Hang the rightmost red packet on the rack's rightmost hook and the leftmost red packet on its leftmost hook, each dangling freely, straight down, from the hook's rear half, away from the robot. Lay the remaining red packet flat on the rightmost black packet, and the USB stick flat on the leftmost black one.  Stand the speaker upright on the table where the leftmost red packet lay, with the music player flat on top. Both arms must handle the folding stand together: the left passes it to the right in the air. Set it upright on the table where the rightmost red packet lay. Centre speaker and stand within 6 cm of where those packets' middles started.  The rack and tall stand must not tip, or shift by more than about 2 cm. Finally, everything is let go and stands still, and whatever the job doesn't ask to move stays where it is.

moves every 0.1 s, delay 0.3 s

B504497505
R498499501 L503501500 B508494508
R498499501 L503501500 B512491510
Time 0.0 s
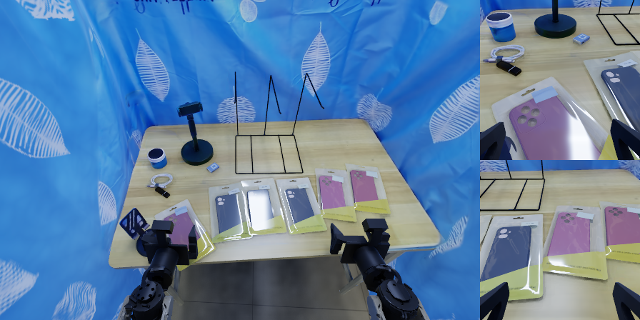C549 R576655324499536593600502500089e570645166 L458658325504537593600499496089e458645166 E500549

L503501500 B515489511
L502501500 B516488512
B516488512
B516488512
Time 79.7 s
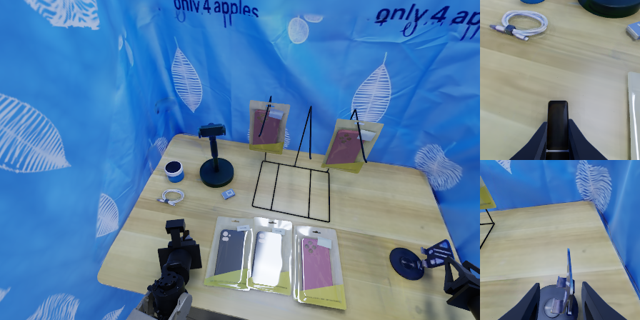C550 R625642293521532592596512475035e573633142 L462670317494560580600498509017e433644171 E500549

L516489494503506502490
L516491499503506502490e486498507
L524490503502508502490e486501514
L530488505503510501490
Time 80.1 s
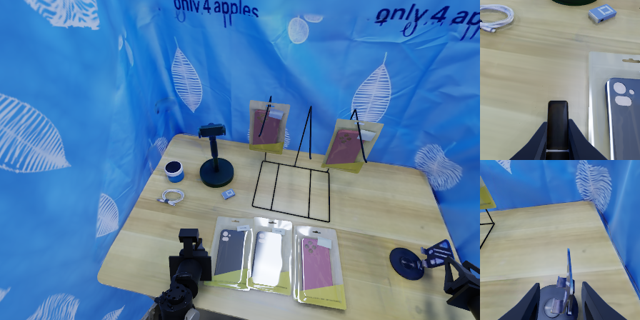C550 R625642293521532592596512475035e573633142 L472669312503560580600498497017e428642169 E500549

L517486508504506501490
L513490508503504502490
L514493507503504502490
L515493508503505501490
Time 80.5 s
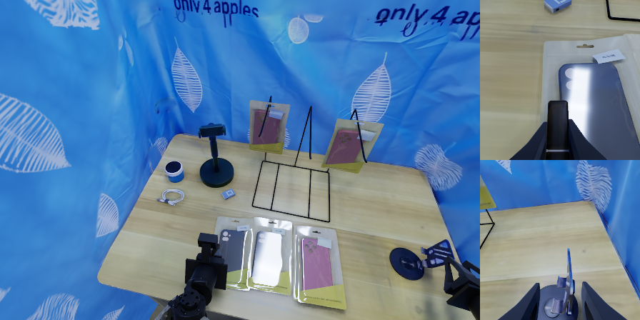C550 R625642293521532592596512475035e573633142 L484670309515561578599497484017e424642171 E500549

L510493508503504501490e492502515
L506493508503502502490
L500491509503500502490
L497495508503499502490
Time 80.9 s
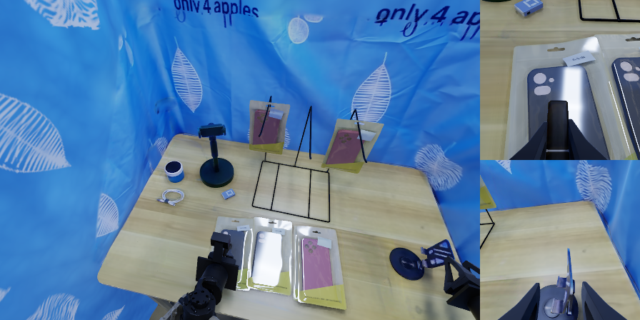C550 R625642293521532592596512475035e573633142 L492670309521561576597497476017e424643175 E500549

L497498507e493500508
L497499506502499501490e492500509
L496497508
L494497509502499502490
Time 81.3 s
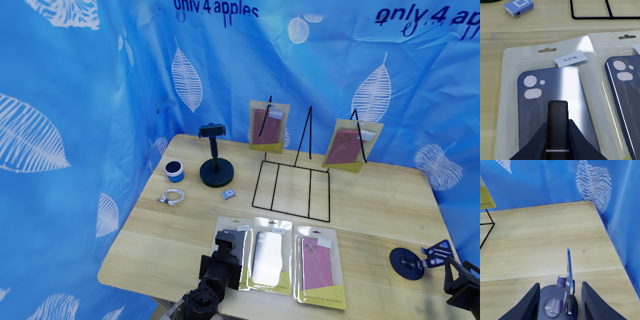C550 R625642293521532592596512475035e573633142 L494671309522561576596498473017e422643178 E500549

L496497508
L496494508503499501518
L496492508503498501518
L495492507503498501516
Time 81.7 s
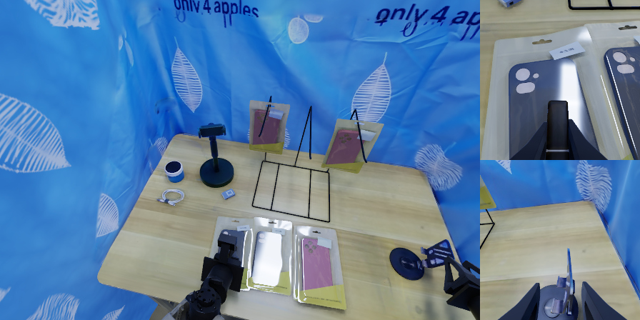C550 R625642293521532592596512475035e573633142 L495674309523563575596498473017e421643179 E500549

L495491507503499501500e496500505
L495492507503499501500e496500505
L495492507503499501500
L497493505
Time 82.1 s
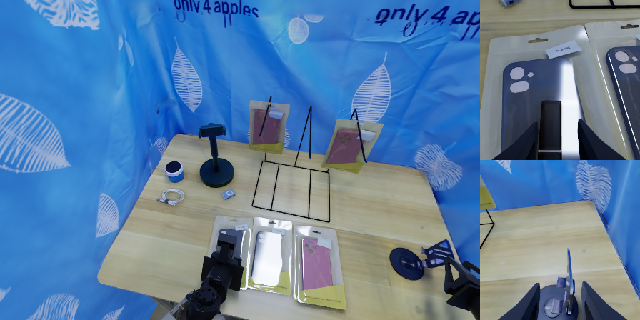C550 R625642293521532592596512475035e573633142 L495674309523563574596498473034e421643180 E500549

L498496503
L499497502
L499498501
hold
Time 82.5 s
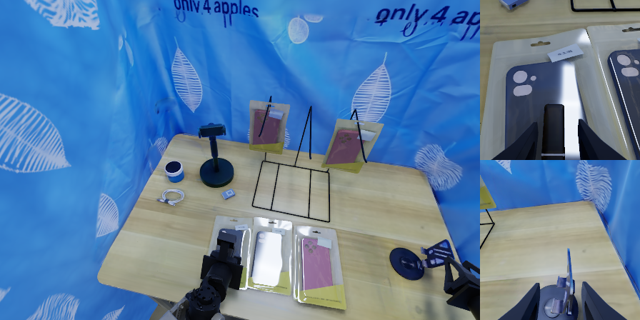C550 R625642293521532592596512475035e573633142 L494674310522562575596498473034e420643180 E500549

hold
hold
L499487502502499500500
L497474505505499499500
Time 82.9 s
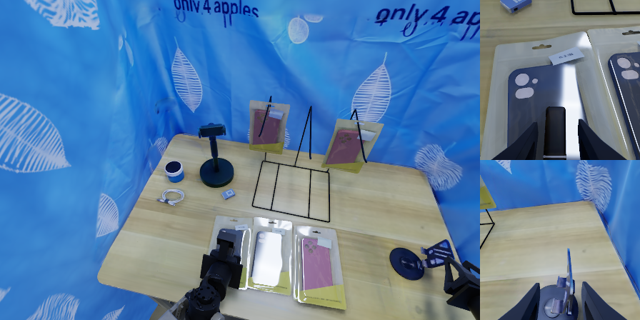C550 R625642293521532592596512475035e573633142 L494673311522562576596499473034e420643181 E500549

L489477515505498499507
L481489524504497499507
L479495527503496500505
L480497527503496500508
L480498528502496499508
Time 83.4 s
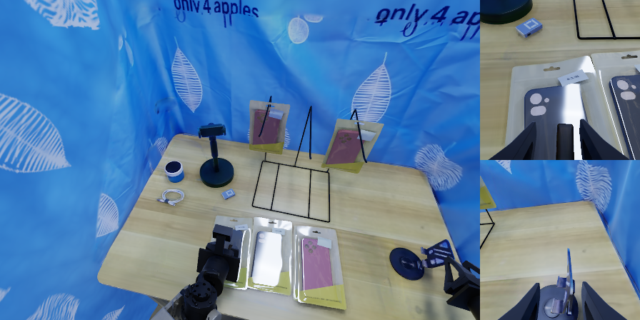C550 R625642293521532592596512475035e573633142 L491665315520557580597500476038e419643182 E500549

L480499529502496499500e496502519
L478497530503496499508e496502520
L478496531503496500507
L477498529502496500500
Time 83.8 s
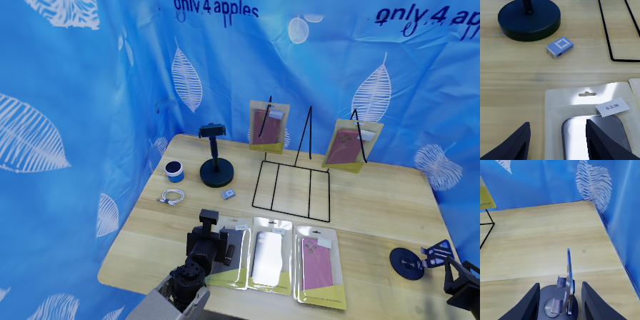C550 R625642293521532592596512475035e573633142 L482663326515553583598501482047e419644187 E500549

L479498529503496499508
L479497530503496499508
L479499529502496499500
L479497530503496499508
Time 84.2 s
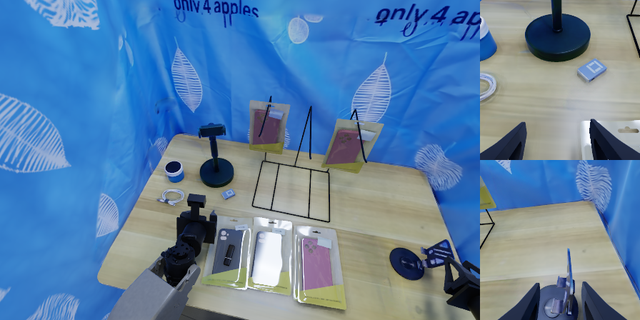C550 R625642293521532592596512475035e573633142 L473662338510550586599501488055e418645195 E500549

L479497530503496499507
L480498529502496499500
L480498530503496499518
L480497530503496499518
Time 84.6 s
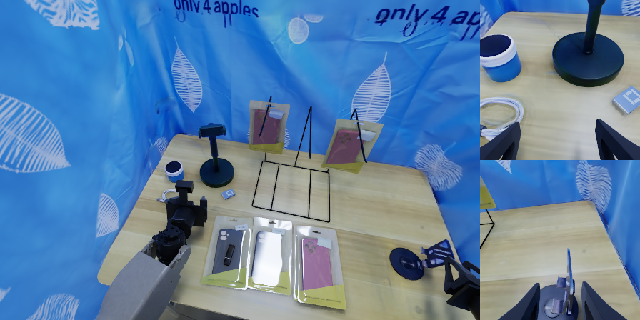C550 R625642293521532592596512475035e573633142 L463661350505546589600502493065e418646202 E500549

L480498529502496499510
L480497529503496499500
L484497526503496499500e509503518
L487499521502497499500e509503515
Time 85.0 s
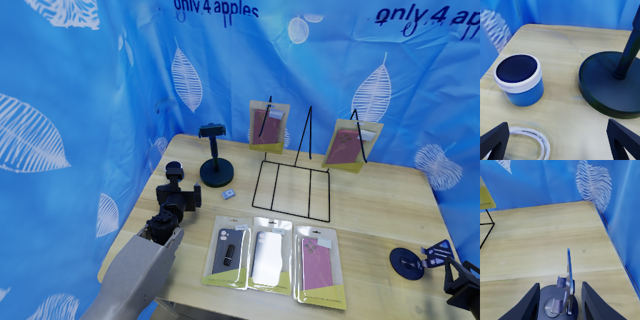C550 R625642293521532592596512475035e573633142 L454660361499543590600502500083e419646210 E500549

L491500516
L493500512501499499500
L494500510
L495500509500498499500
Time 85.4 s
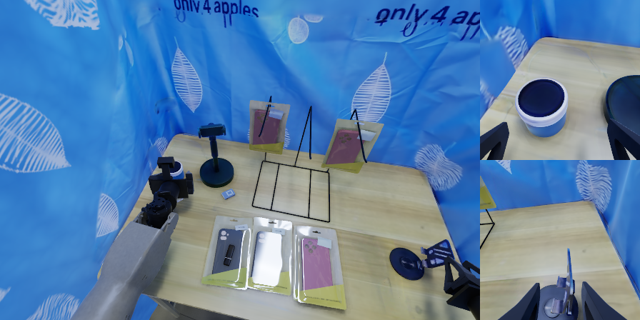C550 R625642293521532592596512475035e573633142 L447659371495539592600501505083e421647216 E500549

L496500507
L498500507
L497501506501499500500
L496502506
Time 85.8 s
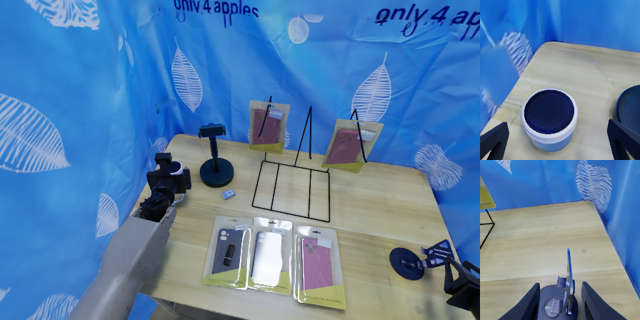C550 R625642293521532592596512475035e573633142 L444658375494538592600501506083e421647219 E500549

L497502506
L499501504
hold
hold
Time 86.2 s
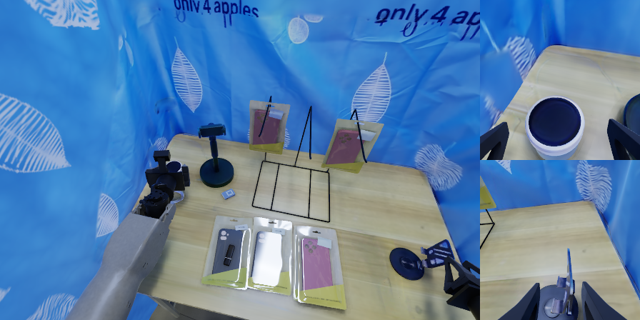C550 R625642293521532592596512475035e573633142 L443658377492537592600501508083e421647221 E500549

L502501499
L502502499
L501502499
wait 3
L499509504499500499500
L499517507498500499500
L499514505
L499509506
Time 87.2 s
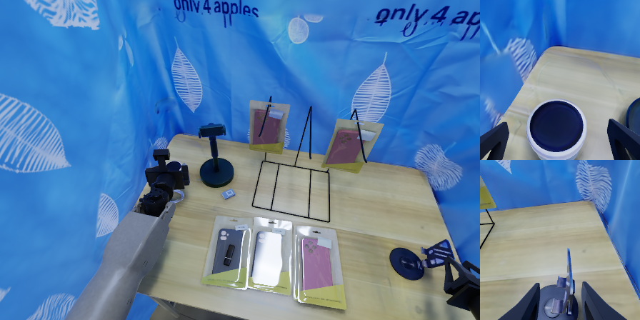C550 R625642293521532592596512475035e573633142 L442658378493537592600501508083e422647222 E500549

L501510506499500500500
L500512507
L500508505
L500506504
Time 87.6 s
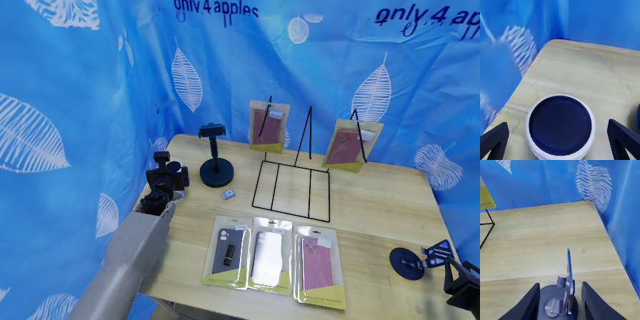C550 R625642293521532592596512475035e573633142 L441664380492539592600500508083e423647224 E500549

L500506504
L500506504
L500506504
L501506504
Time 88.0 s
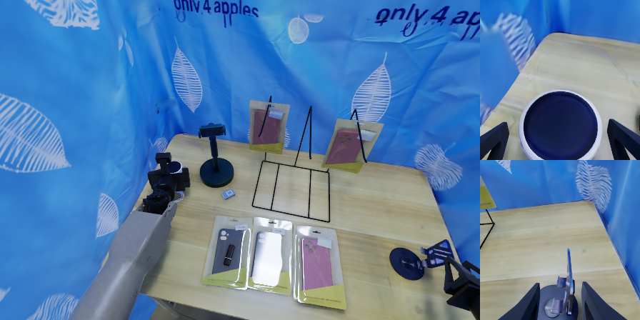C550 R625642293521532592596512475035e573633142 L441668382492540591600500509083e424647225 E500549

L501503503500500500460
L501501502500500500460
L501499501500500500460
L500499501500500500460
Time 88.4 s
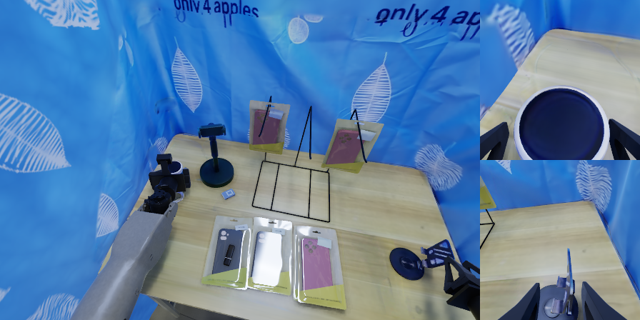C550 R625642293521532592596512475035e573633142 L441670383492541591600500509076e424647226 E500549

L500499501500500500460
L500499501500500500460
hold
hold
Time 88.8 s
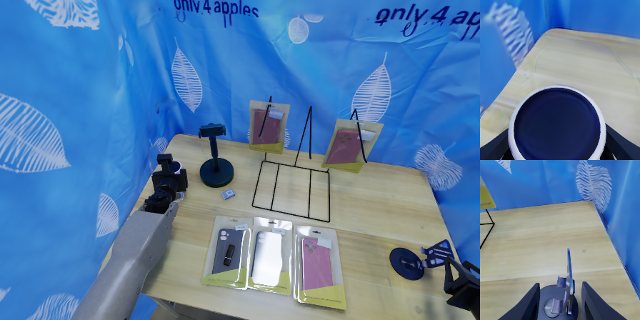C550 R625642293521532592596512475035e573633142 L441670383492541591600500509063e424647227 E500549

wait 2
L500486499503500501490
L500473498505500501490
L504475483504500500490
L505486470
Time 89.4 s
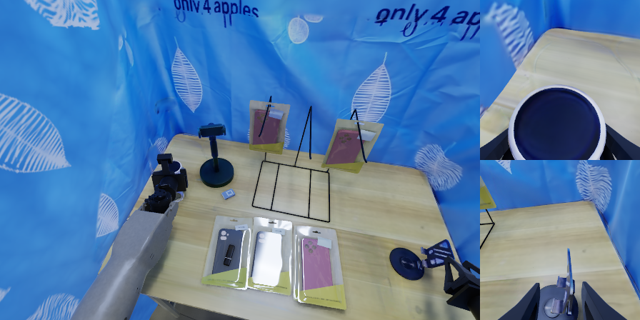C550 R625642293521532592596512475035e573633142 L441670383492541591600500508063e424647226 E500549

L504497465501500501490
L505505462
L505505461
L507502460
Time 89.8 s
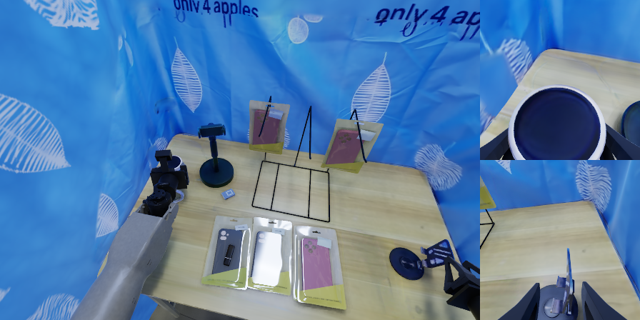C550 R625642293521532592596512475035e573633142 L444659378493535593600499508063e424647221 E500549

L503502475e502501476
L501502475499500500490e503501476
L503500470
L507498463
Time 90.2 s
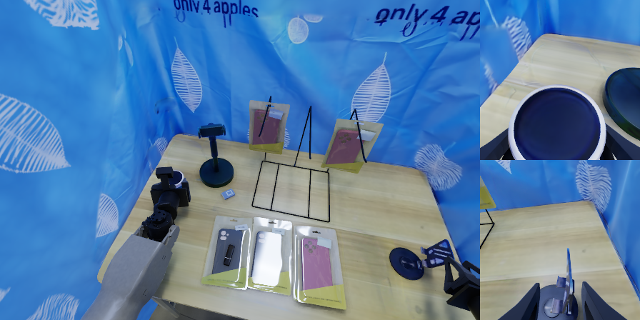C550 R625642293521532592596512475035e573633142 L447662363493536593600499508063e422648208 E500549

L506505473
L506506472
L505501469
L505497463
